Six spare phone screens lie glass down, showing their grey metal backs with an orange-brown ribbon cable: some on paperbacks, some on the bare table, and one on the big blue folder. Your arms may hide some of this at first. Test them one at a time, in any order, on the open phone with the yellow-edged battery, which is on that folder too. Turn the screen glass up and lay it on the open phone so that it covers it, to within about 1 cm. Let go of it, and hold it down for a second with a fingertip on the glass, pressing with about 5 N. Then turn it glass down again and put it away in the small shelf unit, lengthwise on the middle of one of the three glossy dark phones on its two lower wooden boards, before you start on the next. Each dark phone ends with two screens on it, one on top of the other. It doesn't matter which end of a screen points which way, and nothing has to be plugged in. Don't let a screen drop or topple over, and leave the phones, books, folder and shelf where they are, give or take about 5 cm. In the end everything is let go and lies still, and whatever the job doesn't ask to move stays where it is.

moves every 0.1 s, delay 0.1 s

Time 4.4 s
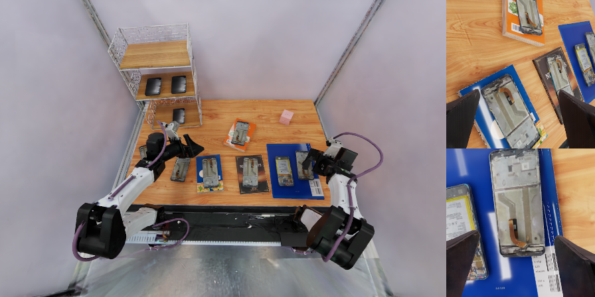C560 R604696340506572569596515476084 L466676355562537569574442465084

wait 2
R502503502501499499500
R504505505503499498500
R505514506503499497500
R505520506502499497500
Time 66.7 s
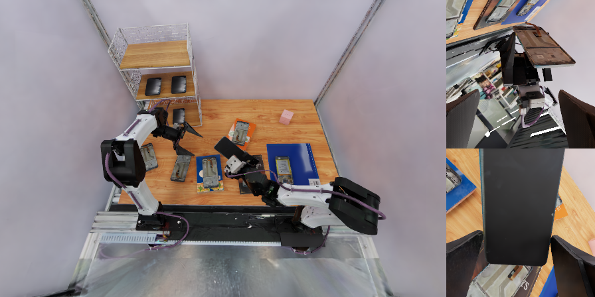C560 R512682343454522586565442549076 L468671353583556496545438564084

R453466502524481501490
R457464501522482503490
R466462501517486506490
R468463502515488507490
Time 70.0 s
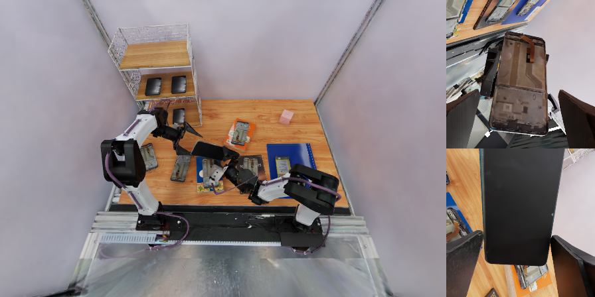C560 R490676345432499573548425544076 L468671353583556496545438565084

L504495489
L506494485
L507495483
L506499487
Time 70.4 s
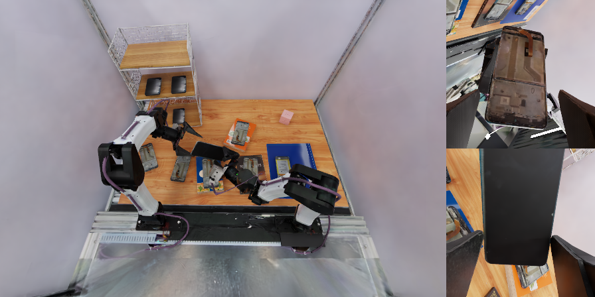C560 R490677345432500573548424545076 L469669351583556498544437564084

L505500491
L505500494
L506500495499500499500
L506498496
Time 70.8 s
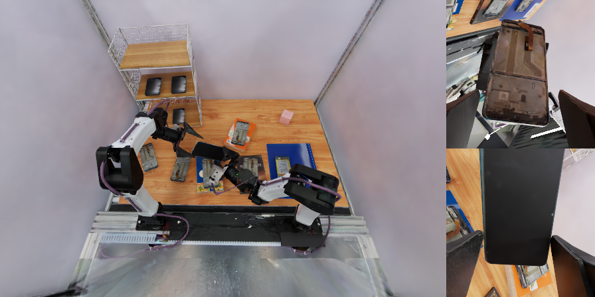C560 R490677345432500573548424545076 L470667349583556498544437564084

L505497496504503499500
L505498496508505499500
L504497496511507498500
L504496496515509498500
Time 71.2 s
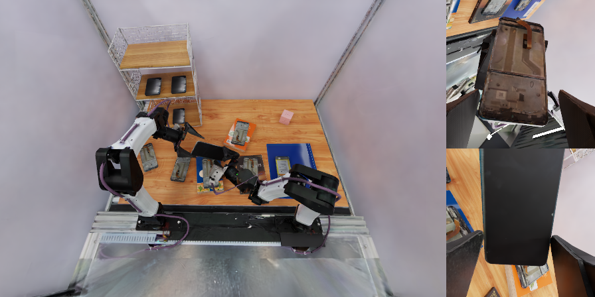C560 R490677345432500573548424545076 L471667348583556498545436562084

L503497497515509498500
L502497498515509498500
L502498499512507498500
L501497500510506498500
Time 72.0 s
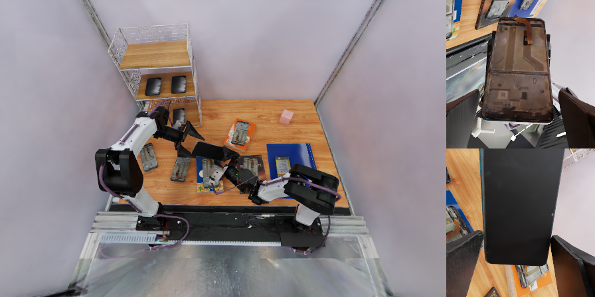C560 R490677345432500573548424545076 L472666347583556498549428549084

L502497500504502498500
L502497501503501499500
L501498501
hold
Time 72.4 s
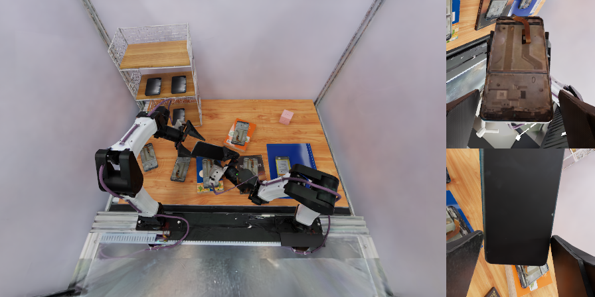C560 R490677345432500573548424545076 L472666347584555498549426546084

hold
hold
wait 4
L499501499499500500478
L499502499499500500478
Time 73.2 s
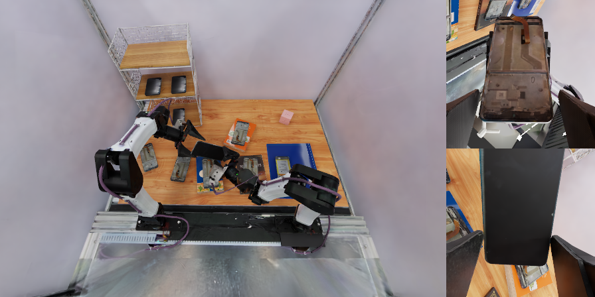C560 R491676345432500573548425545076 L472665347584555499549426545081

L499501499499500500483
L499501500499500500487
L499501500500500500487
L499501500500500500487
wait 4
R500501500500500500514
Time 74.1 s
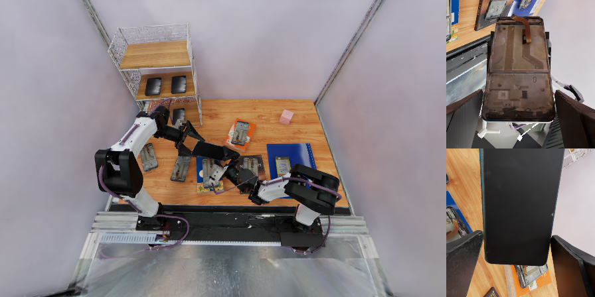C560 R491676345432499574549425544076 L472665347584555499549426545076

R500501500500500500509
R500501500500500500508
R500501499
R503502497499501499500
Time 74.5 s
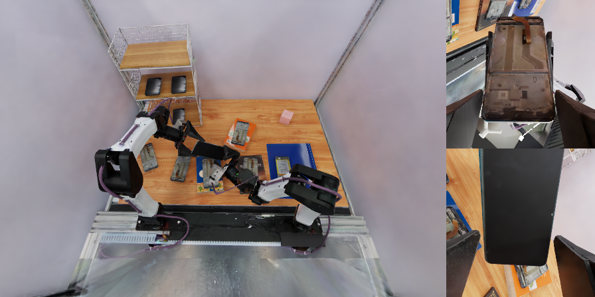C560 R491676345432499574549425544083 L472665347584555499550425544076

R507503494 L499501500
R510505487498501497500 L496504506499499501490
R511508479497499495500 L492507511499498503490
R509502481497493498500 L489509515505497506490
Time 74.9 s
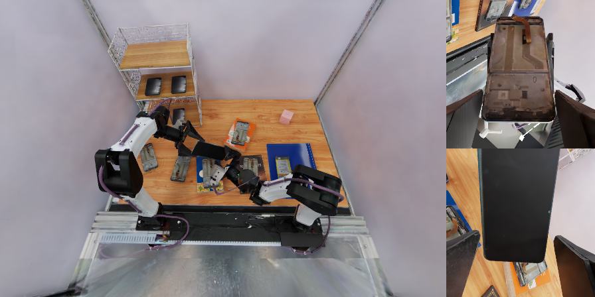C560 R492676344432499574549425544083 L472665347584555499550425544076

R508496487497489501500 L486511519510496510490
R508487499498483505500 L484514516514495515490
R506481506499477506500 L483514513517494518490
R506475507501473507500 L481510512521493519490
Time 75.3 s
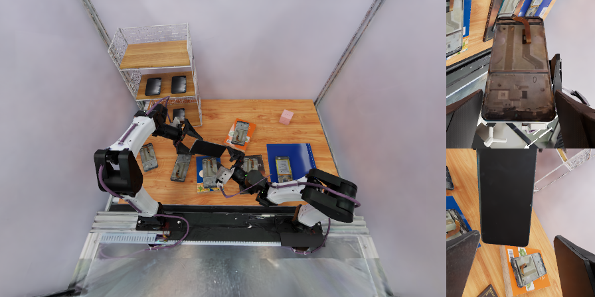C560 R494671340427496568548427548083 L470667351581559504552425541076

R505473503502469506500 L480507511523492520490
R498485493501473503500 L484507511517493515490
R500484490502472502500 L484508514517493515490
R504480491503471503500 L483510516517492515490
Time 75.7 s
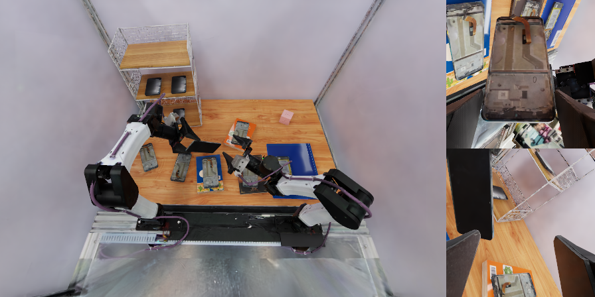C560 R501661347416487552545429555083 L465667352570568522563427526076

R506480493503475503500 L485511514513493514490
R514474502505481503500 L484507513515493514490
R514473503505484503500 L484504515516493513490
R520473508506486502500 L484506514516493514490
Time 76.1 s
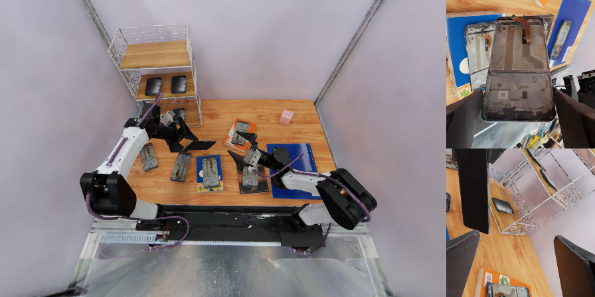C560 R506656348408483536536429561083 L461668354562572533569431521076

R519479513504492502500 L482504514519492516490
R512487510502495501500 L481503516522492518490
R502497504500496500500 L479503517525491519490
R497503502498497499500 L479501519526491520490
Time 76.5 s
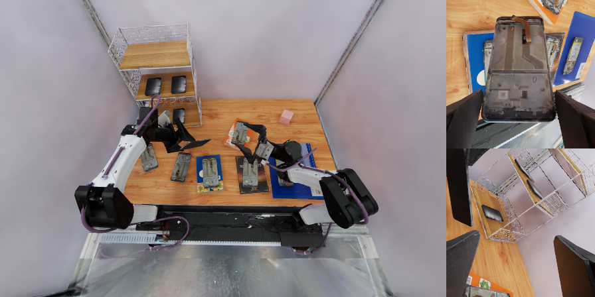C560 R513649352407479530536426558083 L458668355552573544575436516076

R497505504497499499500 L477499522527490520490
R497505506497500499500 L477497523527490520490
R498505507497500499500 L476496524528489520490
R498505507497500499500 L475494524529489520490
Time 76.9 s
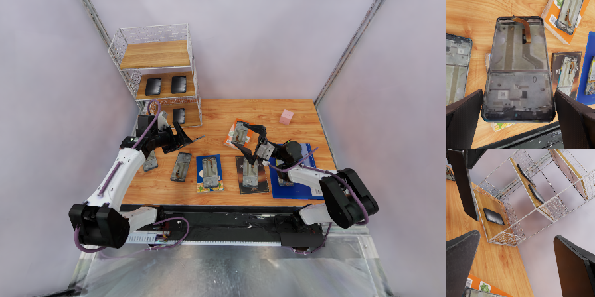C560 R513648351406478527534426558083 L452669356537568563585448507076

R498506506497500499500 L475491524530488520490
R499506504497500499500 L475488524530488520490
R500505503 L475484524531488519490
R500503502 L475482524531487519490
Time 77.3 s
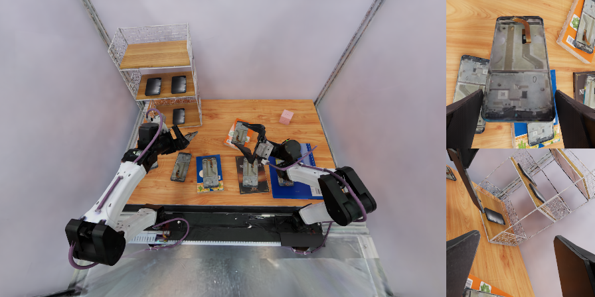C560 R512649352406479527533426559083 L447670357522558578592462502076

R500502501 L474480524532487518490
R499502500 L474477523532486518490
L474474521533486517490
L475470520534486516490
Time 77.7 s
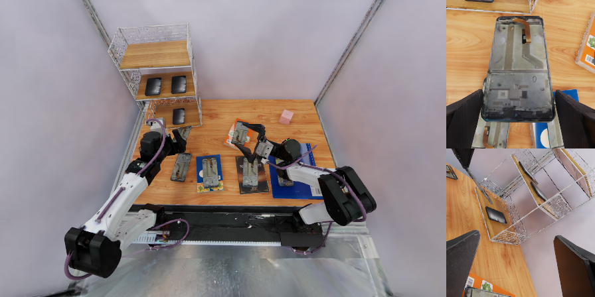C560 R512650353406480527533427560083 L443670359510543590597477500076

L475467518535486515490
L475465516536486515490
L479465515536487512490
L483466514535489509490
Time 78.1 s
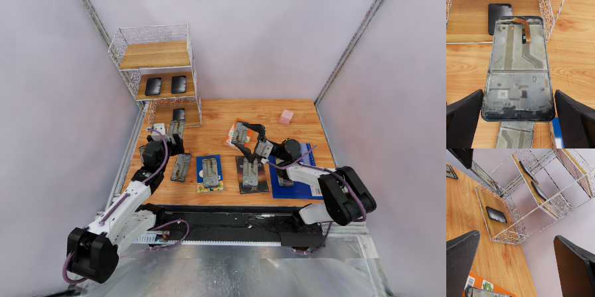C560 R512650353406480527533427560083 L439669361501525597600491502076

L486476523529491505490
L488487531523493502490
L488496536516494500490
L486502537512494499490
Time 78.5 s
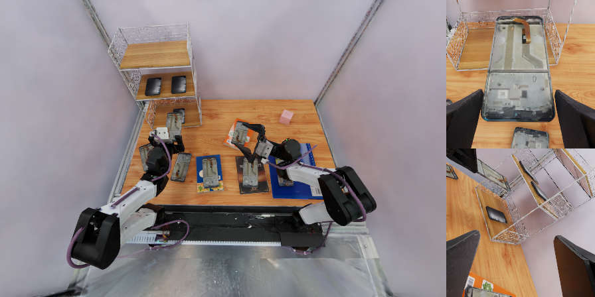C560 R512650353406480527533427560083 L437670368496505600600501504076

L488501533511495498490
L490492536513496497490
L492491540513496497490
L492491540512496497490
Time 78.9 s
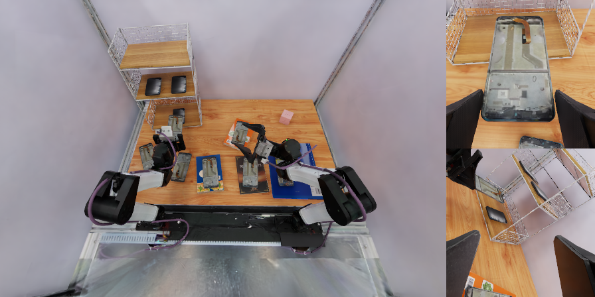C560 R512650353406480527533427560083 L434682377494510599600504506076

L492495540511496498490
L491497539510496498490
L491498537509496498490
L492492527509496498490
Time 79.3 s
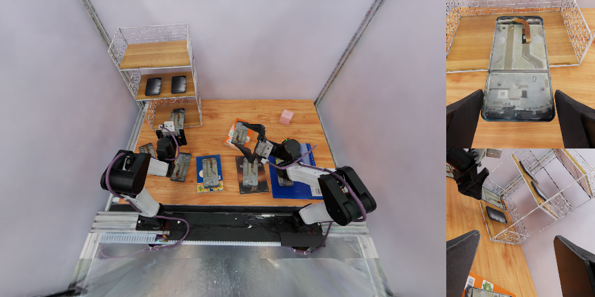C560 R512650353406480527533427560083 L433689388493511599600503506076

L492490523509496498490
L492489521509496498490
L492491522509495499490
L491494520508495499490
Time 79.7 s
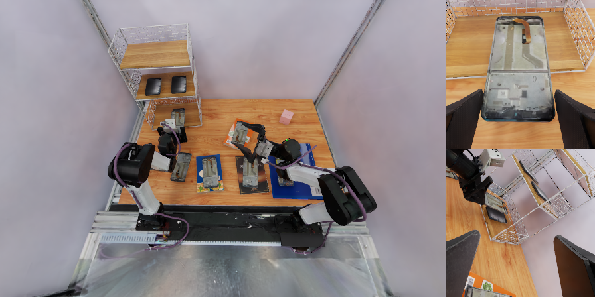C560 R512650353406480527533427560083 L433692394493511599600503506076

L492493516508495499490
L491490515508495499490
L491488513508495499490
L491487513508495499490
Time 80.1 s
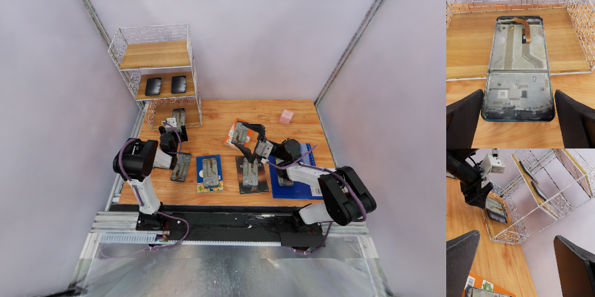C560 R512650353406480527533427560083 L432695397493512599600504507076

L491489513508495499490
L491491513507495499490
L491490511507495499490
L492488508508495499490
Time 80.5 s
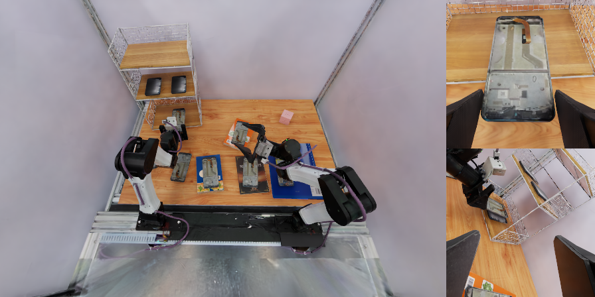C560 R512650353406480527533427560083 L432696399493512599600503507076

L492486507508495499490
L493487506508496499490
L493486506508496499490
L493486506508496499490
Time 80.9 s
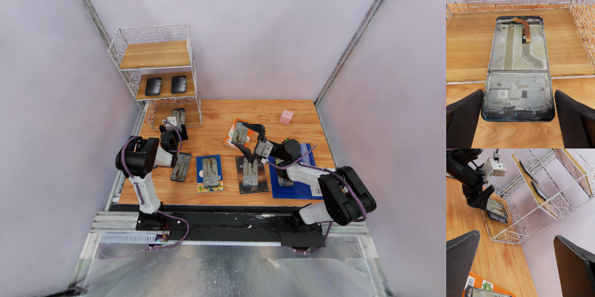C560 R512650353406480527533427560083 L432697400492512599600503507076

L493486505507496499490
L494487504506496499490
L495489503505497499490
L497493501503498499490
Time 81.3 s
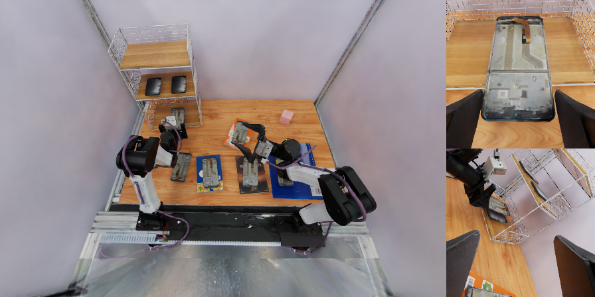C560 R512650353406480527533427560083 L431695401491508599600503509076

L498497500
hold
L500503499
L501503499
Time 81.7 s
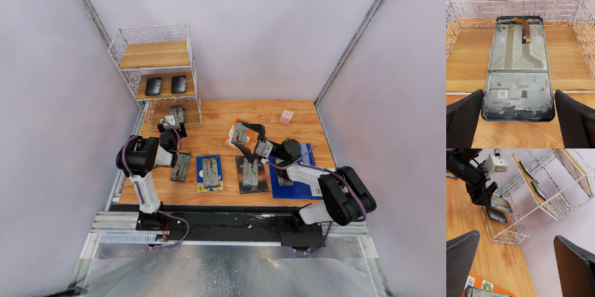C560 R512650353406480527533427560083 L430692401489504599599502511076

L501503499
L501503499
L501503499
L501502499
L501502499
L501502499
L501502499
L501502500
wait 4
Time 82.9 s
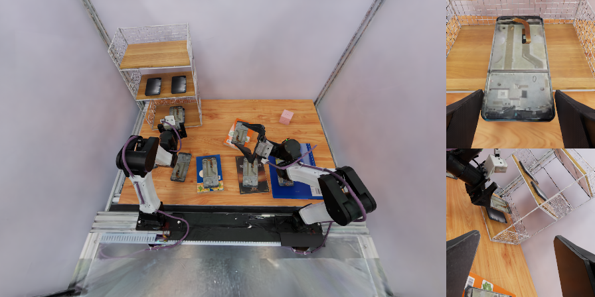C560 R512650353406480527533427560083 L430693401489505599599502511076

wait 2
L500503503499500500490
L500506506498500500490
L500511515497499500490
L500514523496499499490
L499518528495499499490
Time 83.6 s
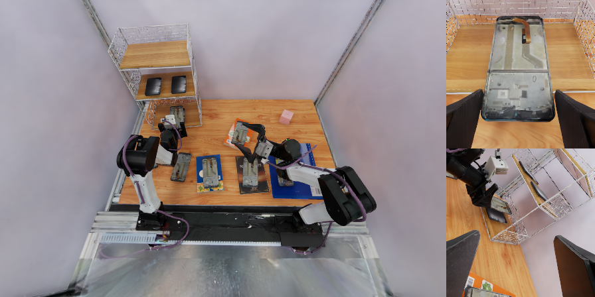C560 R512650353406480527533427560083 L430694404489506599599502511076

L498519529494499499490
L497517529496499499490
L497514527497499500490
L498511519
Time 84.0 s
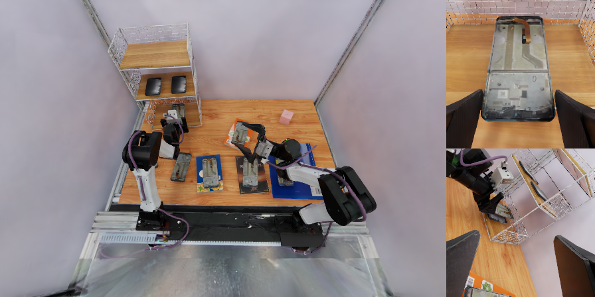C560 R512650353406480527533427560083 L430698413488509599599501512076

L498509514499499500490
L498508511
L498510510
L498512507
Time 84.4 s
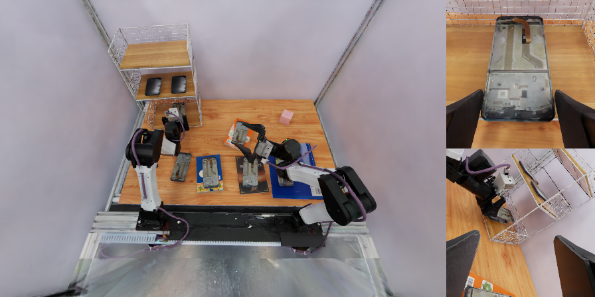C560 R512650353406480527533427560083 L430700417488510599599501512076

L498510504
L498507503
L498504504
L498503504
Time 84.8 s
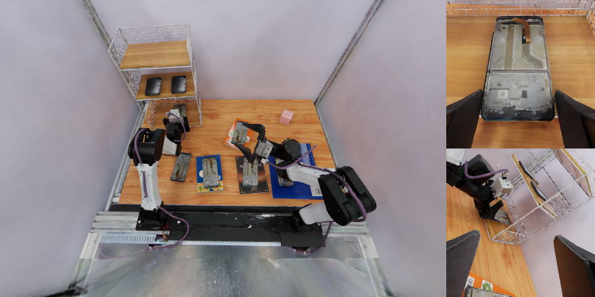C560 R512650353406480527533427560083 L430705418488513598599502512076

L498502504
L498502504
L498500504
L498500503
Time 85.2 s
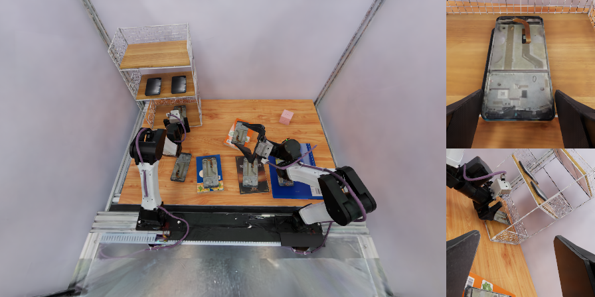C560 R512650353406480527533427560083 L430706418488512598599502512076

L498499503
L498499502
L498499502
L498499502
L498499502
L498499502
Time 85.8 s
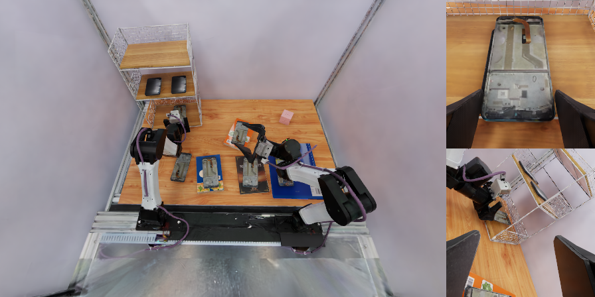C560 R512650353406480527533427560083 L430706419488511599599502512076

hold
hold
hold
hold
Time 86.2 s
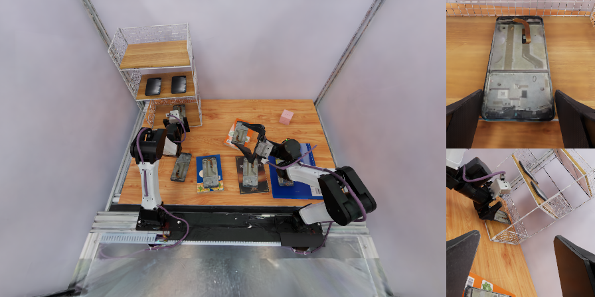C560 R512650353406480527533427560083 L429706419487511599599501513076

hold
R505506507492503499500 L500499500499500500514
R509512514485506498500 L500499500499500500509
R519507524480511498500 L500499500499500500508
R527497530478514499500
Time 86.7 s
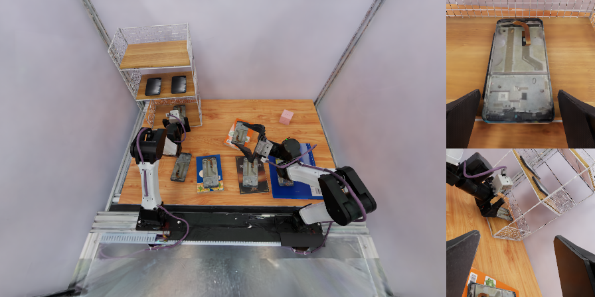C560 R513652355407483531534430563083 L429706419487510599599501513083

R525488526483513500500
R525480527485513501500 L500499498
R525483526484513501500 L500498498497500500500
R524484525483512501500 L500497497
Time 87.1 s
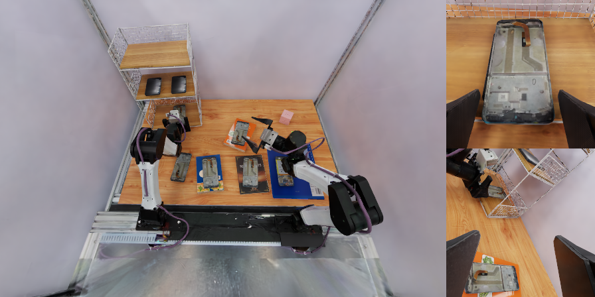C560 R522649363412488547543439566083 L429706419487510599599501513084

R527479526485513501500 L501496492497500500500
R527475524486512501500 L502492488497500500500
R526475522488512502500 L502490485
R524469521491510502500 L505484476
